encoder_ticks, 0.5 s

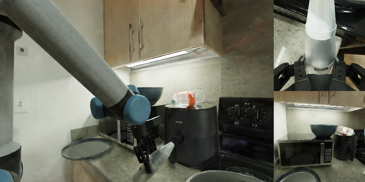R joints -201 -89 133 -141 -109 63, 412 -101 114, -1 -34 -94, -100 -7 3, 50. Camera -27 -307 381, 86 51 0, 51 -86 -2
-242,1040,3556,446,813,2770,50

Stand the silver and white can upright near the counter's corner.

-150,1091,3612,279,541,2853,9
